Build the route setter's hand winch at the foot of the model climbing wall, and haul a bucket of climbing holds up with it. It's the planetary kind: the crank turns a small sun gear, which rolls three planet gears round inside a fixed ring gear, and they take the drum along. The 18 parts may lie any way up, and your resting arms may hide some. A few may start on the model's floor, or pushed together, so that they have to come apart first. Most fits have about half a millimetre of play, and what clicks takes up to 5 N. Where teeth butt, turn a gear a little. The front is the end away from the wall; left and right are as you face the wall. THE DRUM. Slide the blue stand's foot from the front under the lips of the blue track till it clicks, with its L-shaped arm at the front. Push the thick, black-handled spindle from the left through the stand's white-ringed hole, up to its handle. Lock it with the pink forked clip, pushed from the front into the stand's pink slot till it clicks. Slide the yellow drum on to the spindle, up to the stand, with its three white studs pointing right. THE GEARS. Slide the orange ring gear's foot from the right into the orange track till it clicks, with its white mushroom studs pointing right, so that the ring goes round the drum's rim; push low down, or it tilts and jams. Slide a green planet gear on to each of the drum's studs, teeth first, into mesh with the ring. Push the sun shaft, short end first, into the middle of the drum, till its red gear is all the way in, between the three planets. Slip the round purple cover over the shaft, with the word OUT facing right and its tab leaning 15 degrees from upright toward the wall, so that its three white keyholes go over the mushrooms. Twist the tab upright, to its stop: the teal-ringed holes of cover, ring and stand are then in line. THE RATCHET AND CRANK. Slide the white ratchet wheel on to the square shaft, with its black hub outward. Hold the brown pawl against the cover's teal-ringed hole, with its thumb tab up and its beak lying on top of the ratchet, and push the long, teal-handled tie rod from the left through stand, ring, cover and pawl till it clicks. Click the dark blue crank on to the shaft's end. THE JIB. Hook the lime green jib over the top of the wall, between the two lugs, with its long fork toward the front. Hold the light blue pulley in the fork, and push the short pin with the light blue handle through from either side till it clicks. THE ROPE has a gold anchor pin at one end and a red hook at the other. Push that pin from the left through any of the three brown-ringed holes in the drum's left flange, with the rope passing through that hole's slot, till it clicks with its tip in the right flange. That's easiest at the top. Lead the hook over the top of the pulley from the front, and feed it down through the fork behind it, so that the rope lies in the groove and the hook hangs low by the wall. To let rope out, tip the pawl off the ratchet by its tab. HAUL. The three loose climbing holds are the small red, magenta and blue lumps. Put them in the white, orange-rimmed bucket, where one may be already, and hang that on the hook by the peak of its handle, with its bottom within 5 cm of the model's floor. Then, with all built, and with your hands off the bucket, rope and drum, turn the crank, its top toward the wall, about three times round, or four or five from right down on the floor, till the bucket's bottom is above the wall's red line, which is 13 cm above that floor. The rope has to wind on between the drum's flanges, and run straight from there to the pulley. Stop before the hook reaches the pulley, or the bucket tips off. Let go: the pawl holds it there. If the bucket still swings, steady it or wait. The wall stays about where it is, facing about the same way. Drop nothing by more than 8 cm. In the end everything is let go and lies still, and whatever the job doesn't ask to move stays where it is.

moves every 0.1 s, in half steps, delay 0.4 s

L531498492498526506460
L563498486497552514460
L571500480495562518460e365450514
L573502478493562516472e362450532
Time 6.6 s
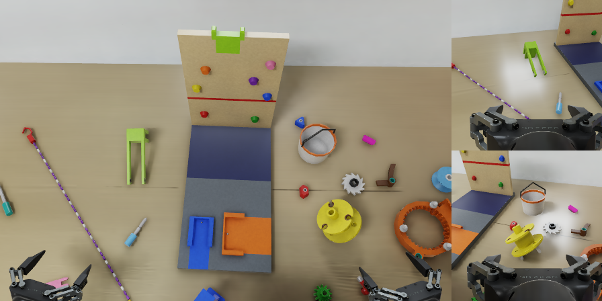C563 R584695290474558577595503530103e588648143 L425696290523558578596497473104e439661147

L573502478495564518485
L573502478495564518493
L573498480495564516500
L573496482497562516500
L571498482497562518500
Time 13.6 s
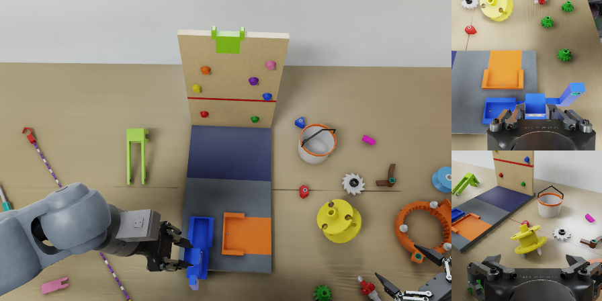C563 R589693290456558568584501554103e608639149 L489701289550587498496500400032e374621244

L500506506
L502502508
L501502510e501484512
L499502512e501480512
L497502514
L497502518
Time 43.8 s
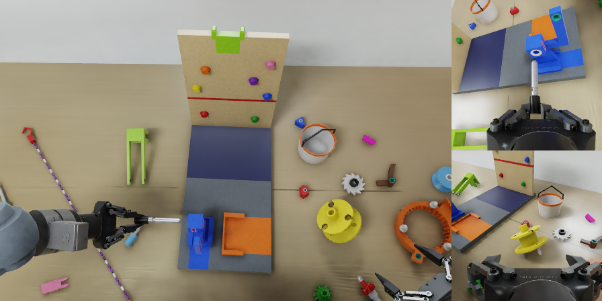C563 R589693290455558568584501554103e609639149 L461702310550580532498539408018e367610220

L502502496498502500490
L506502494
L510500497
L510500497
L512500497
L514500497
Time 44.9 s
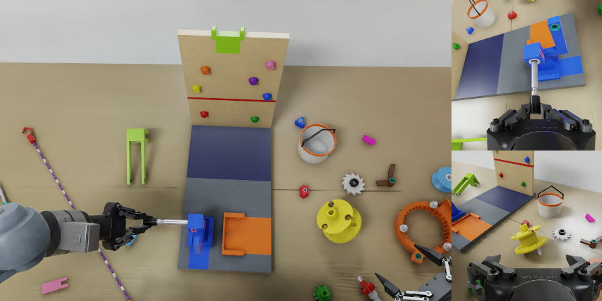C563 R589693290455558568584501554103e609639149 L465702309551580531497538408018e368612222

L512500497
L516500497
L512500497
L512500497
L512500497
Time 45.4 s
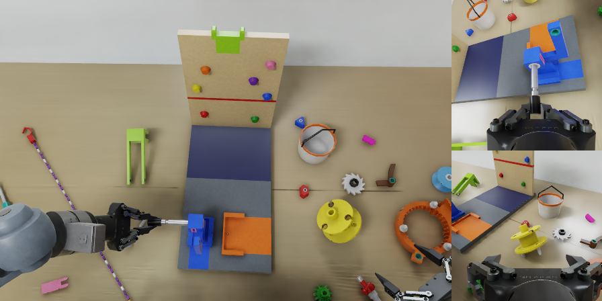C563 R589693290455558568584501554103e609639149 L467702309551580532497538408018e368612224

L516500497
L512500497
L512500497
L512500497
L514500497
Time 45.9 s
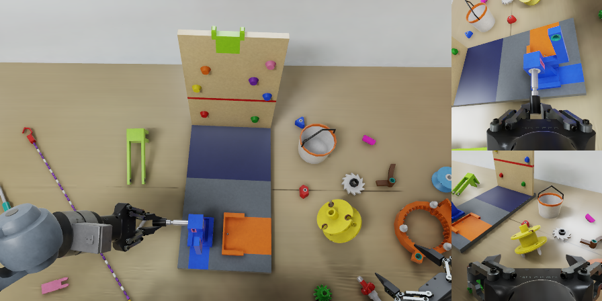C563 R589693290455558568584501554103e609639149 L470702309551580532497538408018e368613226

L510500497
L512500497
L514500497
L516500497
L510500497
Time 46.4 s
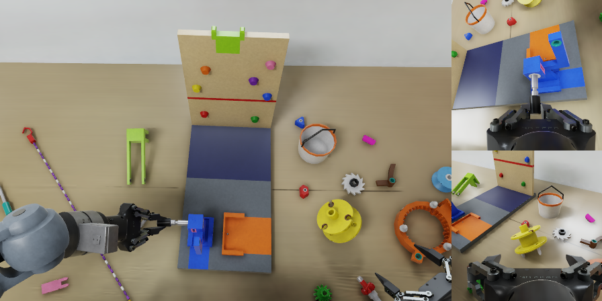C563 R589693290455558568584501554103e609639149 L472702308551580531497538408018e369614228

L510500497
L512500497
L516500497
L512500497
L512500497
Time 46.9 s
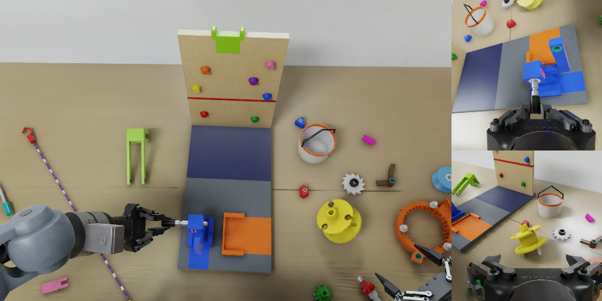C563 R589693290455558568584501554103e609639149 L475702308551580531497538408018e369615229

L512500497
L514500497
L510500497
L512500497
L514500497
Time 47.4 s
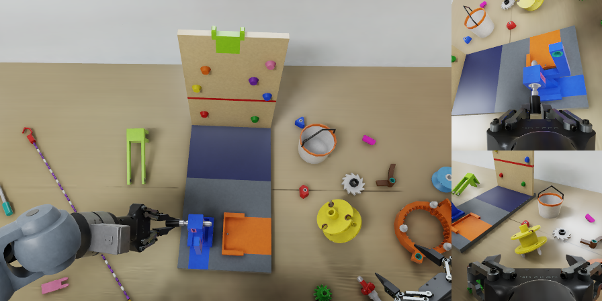C563 R589693290455558568584501554103e609639149 L477702308551580532497538408018e369616231

L516500497
L510500497
L510500497
L512500497
L516500495
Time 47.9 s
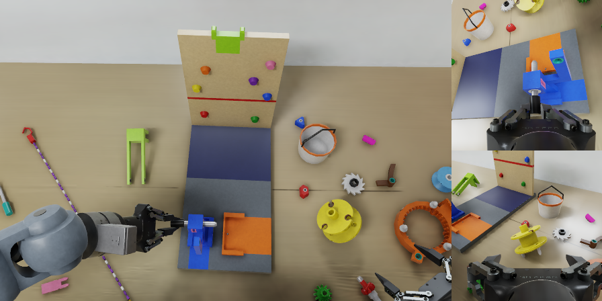C563 R589693290455558568584501554103e609639149 L480702308551580532497538408018e370617233

L510500497
L506500496
L506500496
L506500496
L504500496
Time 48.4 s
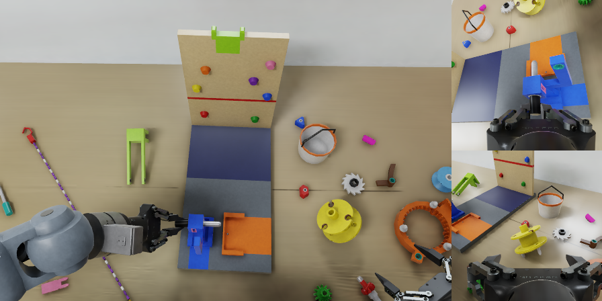C563 R589693290455558568584501554103e609639149 L482702308551580532498538408018e371618235

L504500496
L504500496
L504500496
L504500496
L504500496500502500516
L504500496500502500516
L504500496498502500514
L502502498498500500505
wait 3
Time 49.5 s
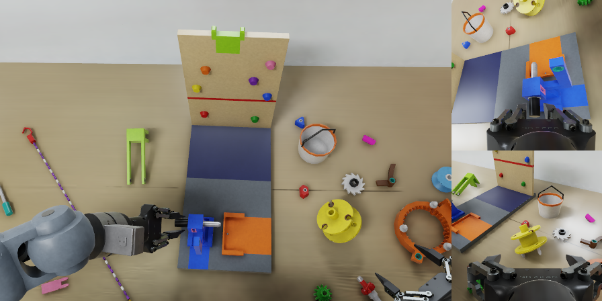C563 R589693290455558568584501554103e609639149 L483702308551580531497538407030e371618235

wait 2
L488486495
L479474491
L461458484500498502506
L452450473498498502506
L428476468494494504500
L408508464488488505500
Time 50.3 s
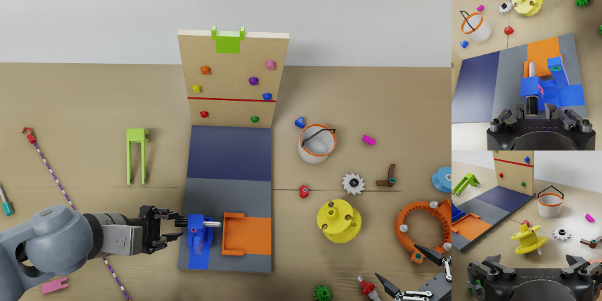C563 R589693290455558568584501554103e609639149 L480700307551581531497537407032e370616231

L388524457483484509500
L380528455481482509500
L377528455481482509500
L377530455481482509500
L376530457481482511500
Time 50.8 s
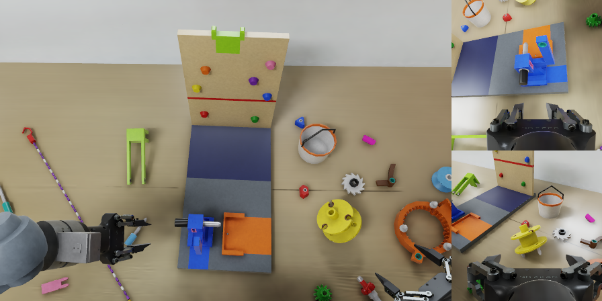C563 R589693290455558568584501554103e609639149 L463697299546585528502530405038e367608216

L375530454481482511500e511456459
L374528456481482509500e510454469
L373530452479482511500
L373530454481480511500
L372528456481482511500
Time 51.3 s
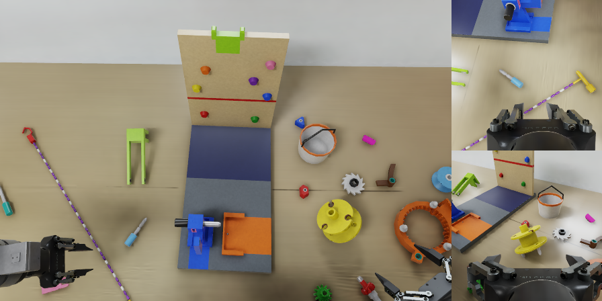C563 R589693290455558568584501554103e609639149 L432704287535592519515514402038e368600198

L422518471488488507500
L472506492
hold
hold
hold
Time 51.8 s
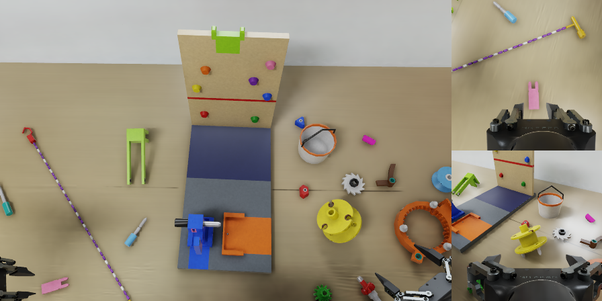C563 R589693290455558568584501554103e609639149 L400711275524597507530500405038e370593193

L506522500
L512538501
L512530499500500498500
L506524500
L506526502
L508526500
L504518500
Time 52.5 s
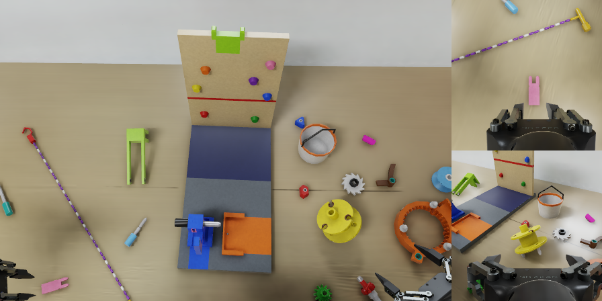C563 R589693290455558568584501554103e609639149 L401716275524597507530500405038e370594194

L502514500
L502512502
L502512502
L502512502
L502514500
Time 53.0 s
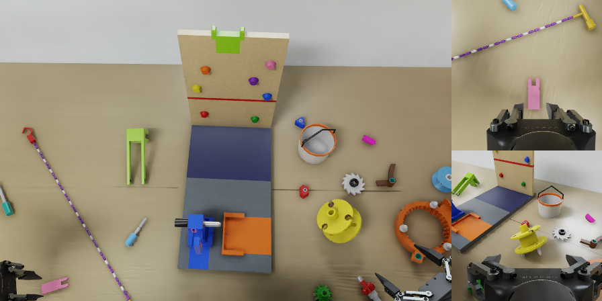C563 R589693290455558568584501554103e609639149 L403721276525597508530500405038e369596197

L502512500
L500508500
hold
hold
hold
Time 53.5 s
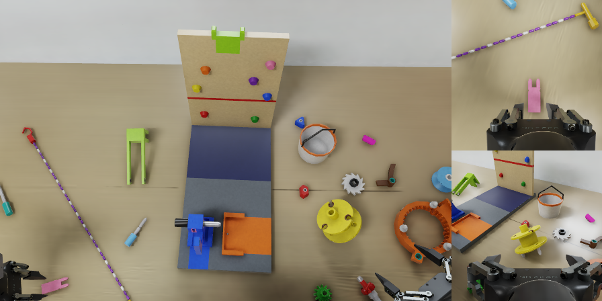C563 R589693290455558568584501554103e609639149 L404724276525597508530500405038e368597199

L500504500
L500506500
L500508500
L500508502
L500508502
L500506502
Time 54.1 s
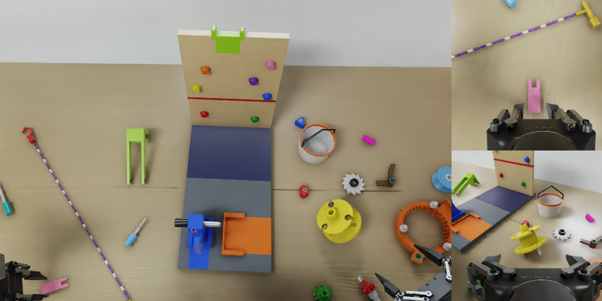C563 R589693290455558568584501554103e609639149 L404725276525597508530500405038e368597200

L500506500
L500508500
L500500500
hold
L500498500
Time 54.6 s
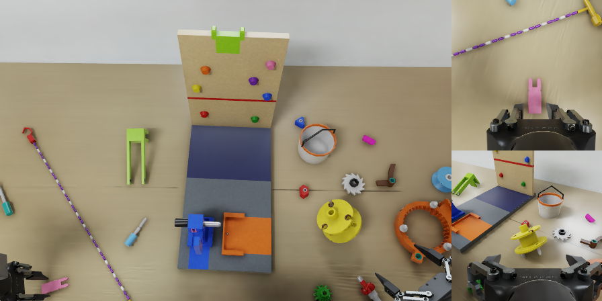C563 R589693290455558568584501554103e609639149 L404726276524597507531500405038e368598201

L500496498
L500498500
hold
L500498502
hold
L500498502500500500462
L500498500500500500462
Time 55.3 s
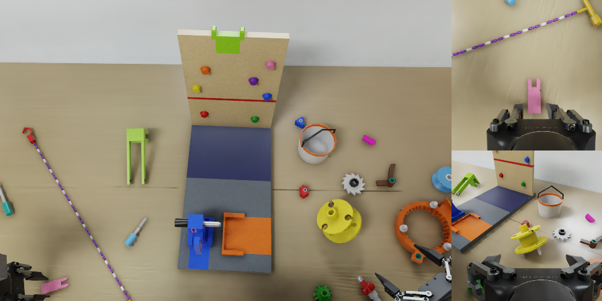C563 R589693290455558568584501554103e609639149 L404726276525597507530499405038e368598200

L500498502500500500474
L500498502500500500480
L500500500500500500480
L500500500500500500480
hold
hold
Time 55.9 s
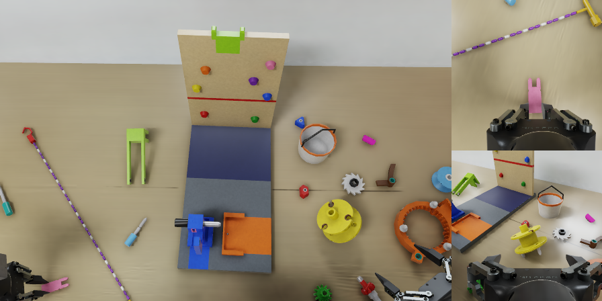C563 R589693290455558568584501554103e609639149 L404726276525597507530499405021e368597200

L500476500
L500450500
L500436504
L504436504504500500490
L504462504
L504488500
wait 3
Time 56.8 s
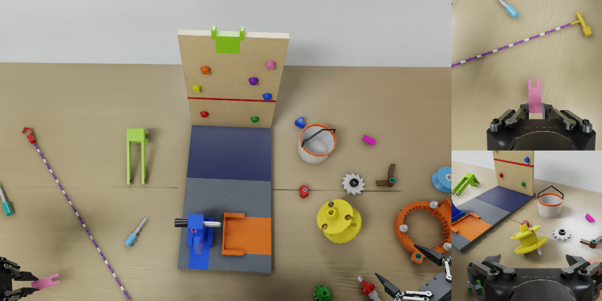C563 R589693290455558568584501554103e609639149 L403714276524597508531501405021e370594195

L542496503485486481490
L580490507472474464490
L591488519470472458490
L591488517469468456490
L593490516469468456490
L591492512466468458490
L594492510465468456490
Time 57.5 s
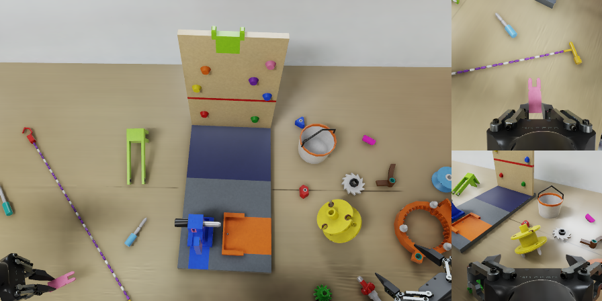C563 R589693290455558568584501554103e609639149 L416712277541591500540482410021e368598199

L596492510467468456490
L594496510466470458490
L594496508465470456490
L596496508465470456490
L594496506464470458490
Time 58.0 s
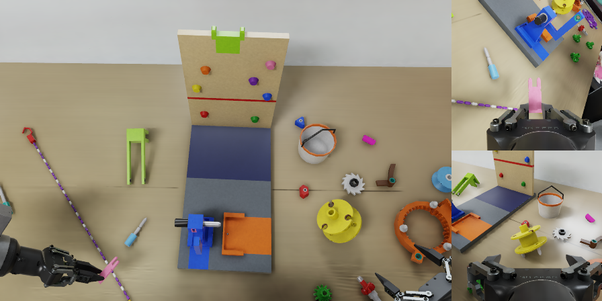C563 R589693290455558568584501554103e609639149 L443707281576564493546439436021e367608213

L592494506466470458490e511560519
L586496503470472460490e513566513
L566500502476480470490
L550500501483486479490
L536498504487488483490
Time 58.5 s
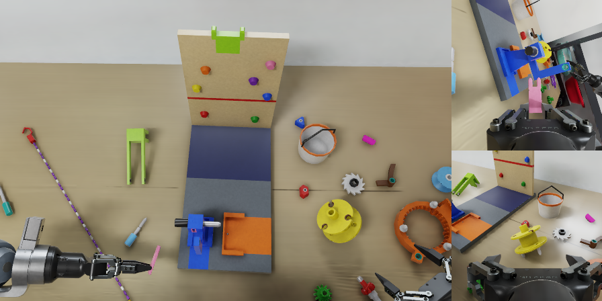C563 R589693290455558568584501554103e609639149 L471703285597523506524406475021e369619223

L534500496489492485490
L532498500491490487490
L532498500489490485490
L520500497492496492490
L506502496
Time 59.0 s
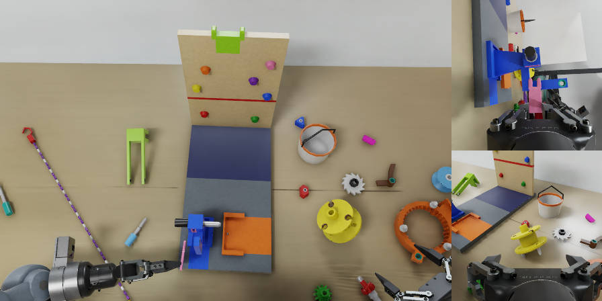C563 R589693290455558568584501554103e609639149 L484701286598504519506400492021e371630226

hold
hold
hold
hold
L498502508
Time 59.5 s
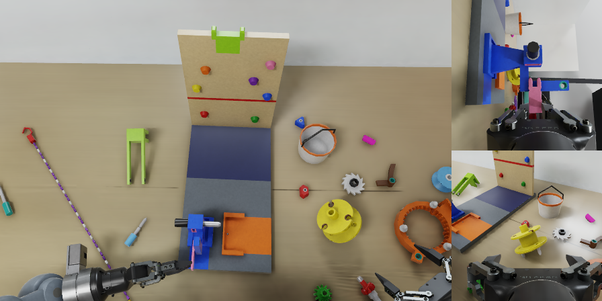C563 R589693290455558568584501554103e609639149 L488701286597499522500400497021e372633227

L495504516
L496504526
L500500530
L501500520
L500500508
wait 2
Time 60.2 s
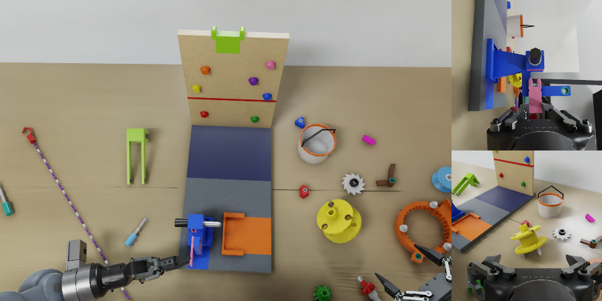C563 R589693290455558568584501554103e609639149 L488702289597500522500400498021e373634227

hold
L502500502500500498490
hold
L502500506
L500500508
L501500510
L501500510
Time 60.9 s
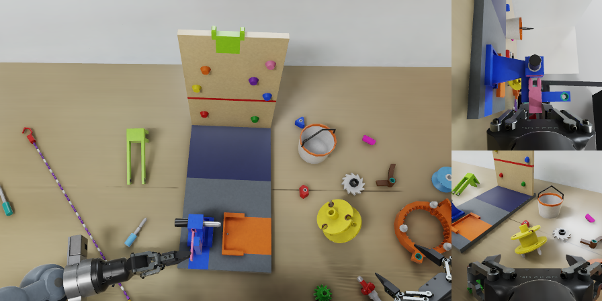C563 R589693290455558568584501554103e609639149 L488701291597499522499400497021e373635228

L501498512
L499498516
L499496516
L499498514
L501498514
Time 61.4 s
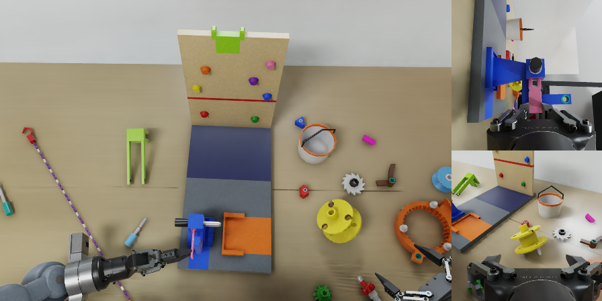C563 R589693290455558568584501554103e609639149 L488702293597499522499400498021e374636229

L501498516
L499500516
L499498516
L499498516
L499498516
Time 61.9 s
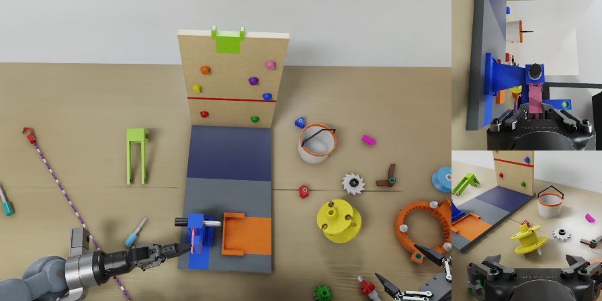C563 R589693290455558568584501554103e609639149 L488701295598499522499400498021e374636230

L501498516e505500518
L501498516e505500518
L499498510
L500500504
L500500504
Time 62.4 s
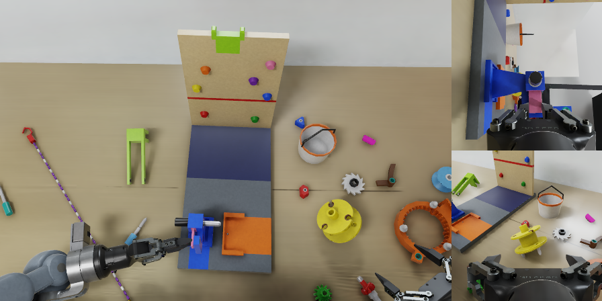C563 R589693290455558568584501554103e609639150 L488701299597499522499400498021e375637232

L500500504
L500500504
L500500504
L500498504
L500498504
R495510510502490502500 L500498504500498498516
R493520520504480504500 L500498504500498498516
R496530528506476504500 L500500502500500498514
R498536532506474506500 L500502496500502500505
R498538534506472506500 L485502491
R500538536506474506500 L469502488
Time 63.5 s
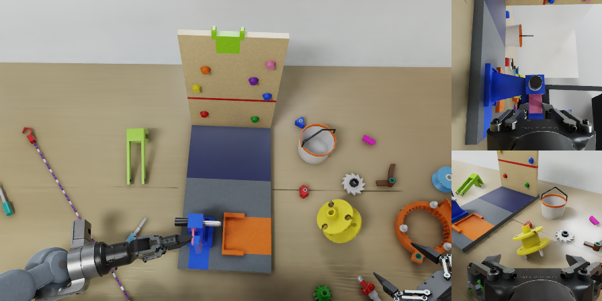C563 R587694291451557566581502558103e612639153 L488701300597498523499400498027e375637233

R500538536506474506500 L445504485502500504500
R498538536506472506500 L429502482504500506500
R500538534504474504500 L428488490521500523500
R502536532504476504500 L438478494538500540500
R500528530504480504500 L444454503547502545500
